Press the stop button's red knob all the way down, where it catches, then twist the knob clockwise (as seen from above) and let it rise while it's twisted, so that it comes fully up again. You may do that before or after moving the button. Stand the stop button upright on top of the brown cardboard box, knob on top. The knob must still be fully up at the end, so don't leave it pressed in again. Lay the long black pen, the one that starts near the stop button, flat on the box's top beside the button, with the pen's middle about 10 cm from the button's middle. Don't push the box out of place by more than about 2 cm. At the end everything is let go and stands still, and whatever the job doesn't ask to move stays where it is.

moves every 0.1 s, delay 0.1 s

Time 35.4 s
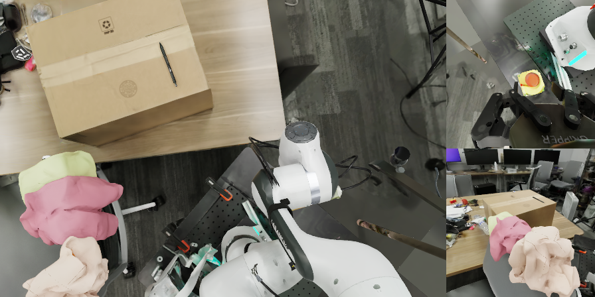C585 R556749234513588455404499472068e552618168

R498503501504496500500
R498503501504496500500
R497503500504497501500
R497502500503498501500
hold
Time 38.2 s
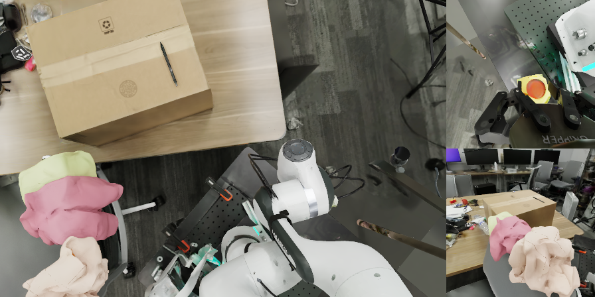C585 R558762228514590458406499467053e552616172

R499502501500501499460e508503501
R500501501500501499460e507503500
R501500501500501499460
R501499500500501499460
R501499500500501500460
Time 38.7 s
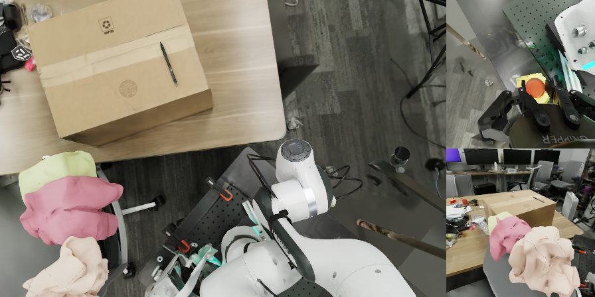C585 R557763228514590458405500468041e553617174

hold
hold
hold
hold
hold
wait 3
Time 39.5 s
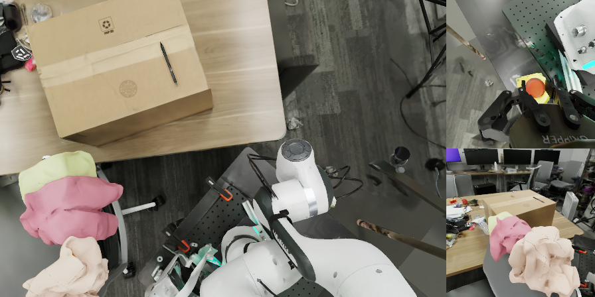C585 R557763228513590458405500468041e553617173

hold
hold
hold
hold
hold
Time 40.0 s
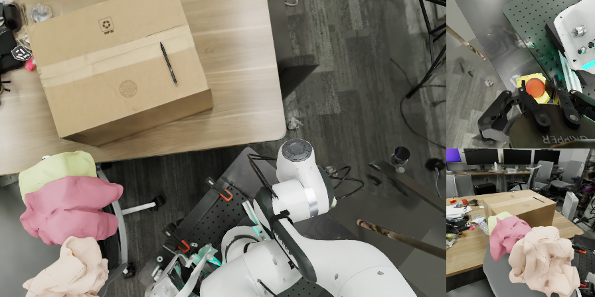C585 R557762228513590458405500469041e554617172

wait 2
R499491502
R497482504
R491465508
R485451512
R474437519
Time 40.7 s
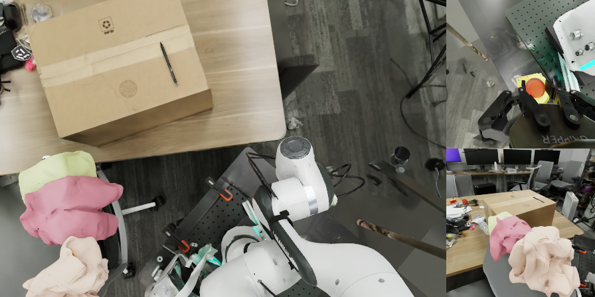C585 R557758229516589457405501467041e555619169

R467429524
R459426529502500502490
R454427532
R448430536500498502490
R445434538499497501490
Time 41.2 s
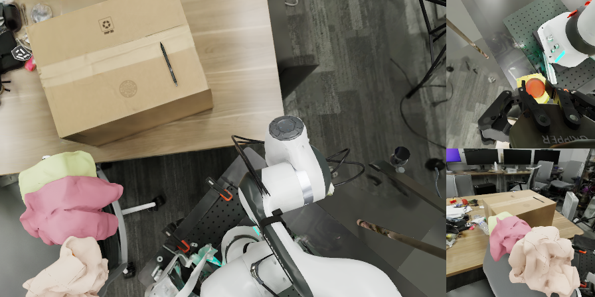C585 R545734239515590460405501468041e558625160

R442438541498496501490
R441442543497496500490
R439447546496496499490
R438451548496496499490
R435456551496496498490
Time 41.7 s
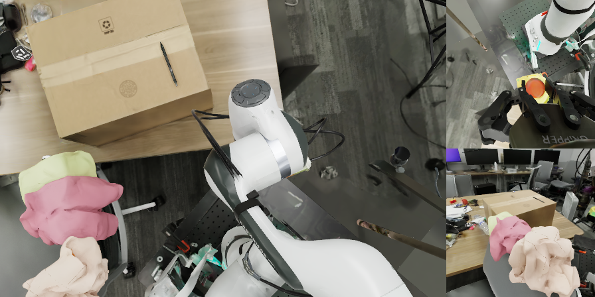C585 R525713254514592463407500464041e558620172

R433460553495496498490
R430464554495496498490
R428468556495496498490
R426473557495496498490
R424476558496495498490
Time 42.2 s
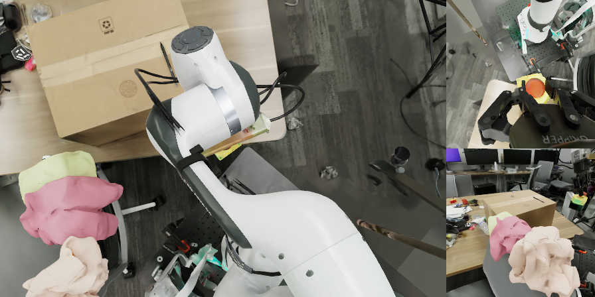C585 R502699271516592463408500460041e543611192

R423481559496494498490
R423485560495494499490
R422491561495494499490
R421496562495495500490
R420504563496495500490
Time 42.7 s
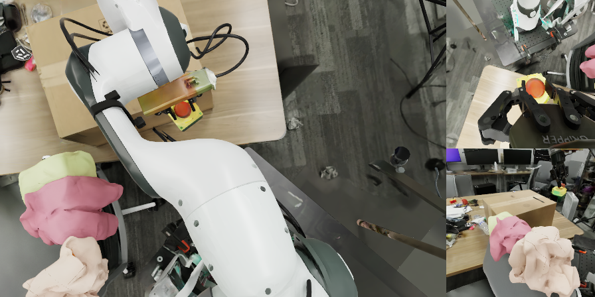C585 R477691290518591463409501459041e516610210

R420510564496495500490
R424520561496495500490
R429528559496495500490
R443535547496495501490
R455539537496495502490
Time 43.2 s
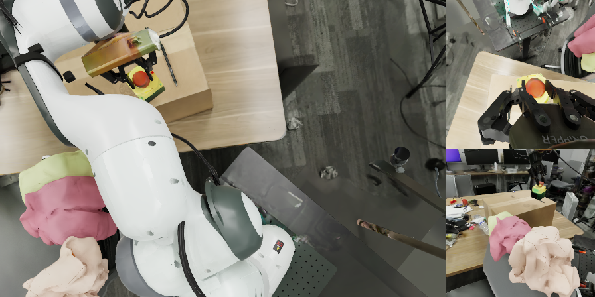C585 R452694309520591464409503459041e490622227

R470536524495496502490
R479531515496496503490
R485524508496496504490
R487519504496497505490
R488514502497497506490
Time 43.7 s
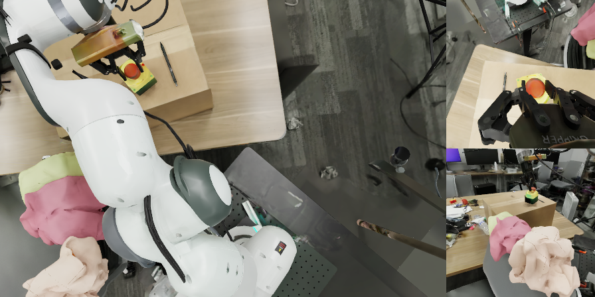C585 R445705316523590463410506457041e480633236

R488511502497497506490
R488509502497497506490
R488509502497497506490
R488510501497497506490
R488510501497497506490
R490509502498497505490
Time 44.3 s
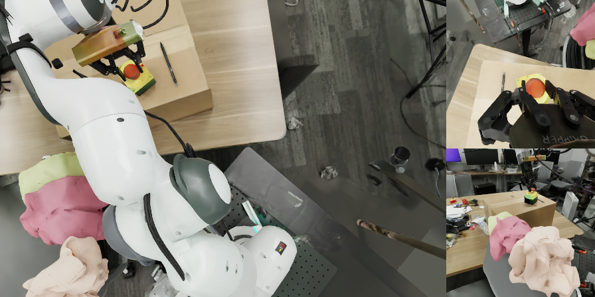C585 R444706316522590462410504457041e480634237

R494507503499498503490
R496504503
R498501502
hold
hold
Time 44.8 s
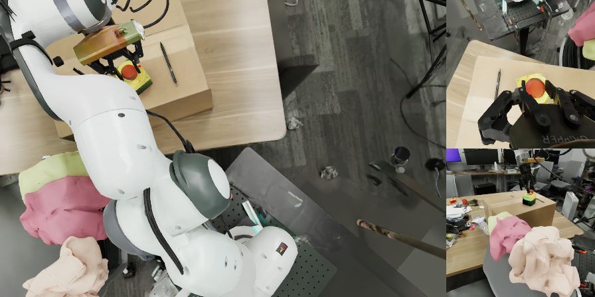C585 R442708317520590461411500455041e480635238

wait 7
R501502498
R501505498
R501506498
R501508498
R501509498
R501509498
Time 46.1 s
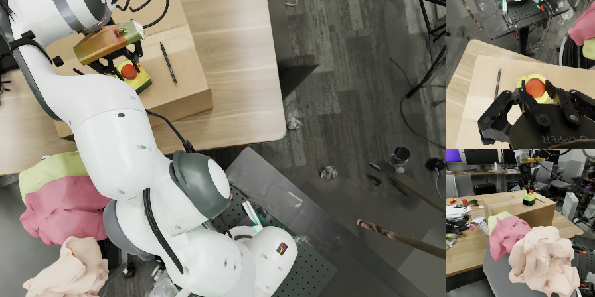C585 R442708317520590461411500455041e480635239

R500507498
R500507498
R500507498
R500507498
R500507498
R500506498
R500506498
R500505498
R500505498
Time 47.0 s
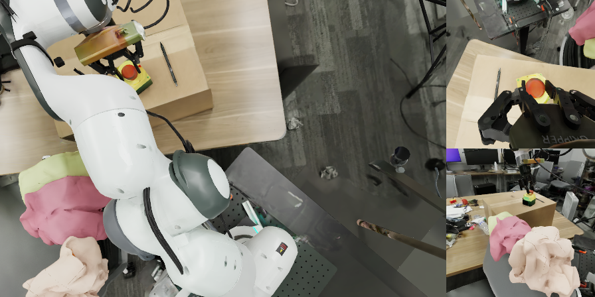C585 R442709317520590461411500455041e480635238

R500504498
R500504498
R500504498
R500504498
R500503498
R500503498
R500503498
R500503498
R500503498
R500503498
R500503498
R500503498
R500506498
R500510498
R500513498
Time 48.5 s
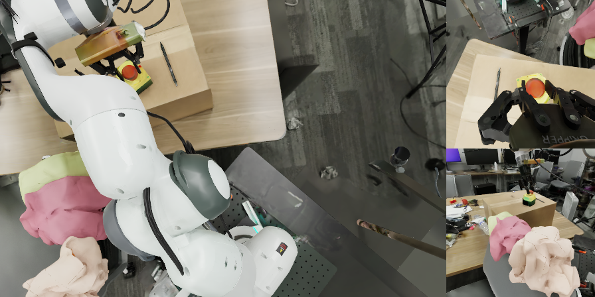C585 R442710317519590461411500455041e480635238

R500515498
R500513498
R500515499
R500515499
R500515499
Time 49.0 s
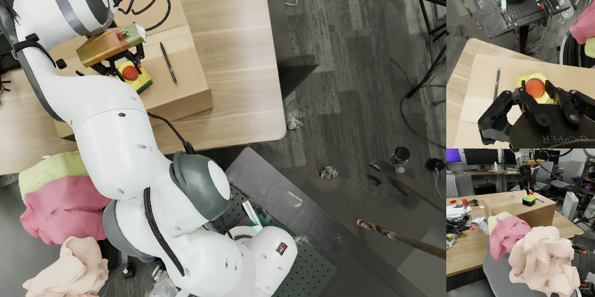C585 R442711317519590461411500455041e480634238

R500515499
R500515499
R500515499
R500515499
R500515499
R500515499
R500515499
R500515499
R500515499
R500515499
R500515499
R500514499499505499490
R500513499499511499490
R499512498499520499490
R499512498499527500490
R499512499499532500490
R499512499499535500490
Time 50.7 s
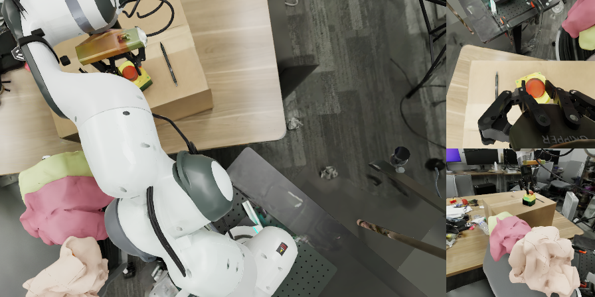C585 R442711317512590459404500471041e481634238

R499512499499535499490
R499512499499534499490
R500512499499529499490
R500512499499525499490
R501508499499517499490
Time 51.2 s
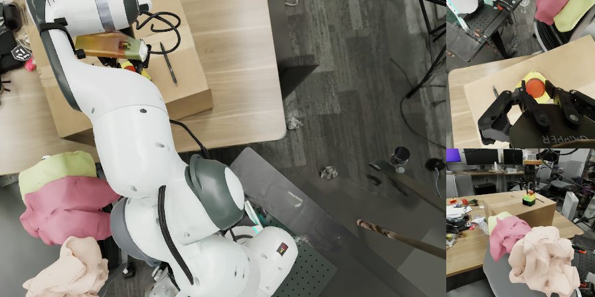C585 R441711317495590457400499510041e485630236

R501505499499510499490
R501500498499506499490
R501495498499504498490
R501493498499503498490
R501490498
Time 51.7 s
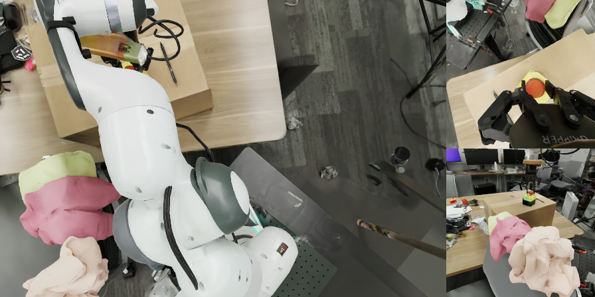C585 R441710317490590457402499520041e487628235

R501491498
R501491498
R501491498
R502491498
R502491498
R502491498
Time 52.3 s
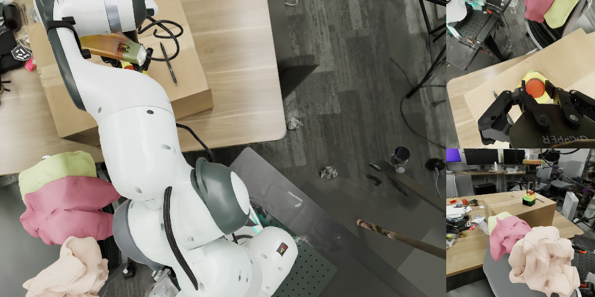C585 R441710317490590458402499521041e487628235

R502492499
R502494499
R501497499
hold
R499499503
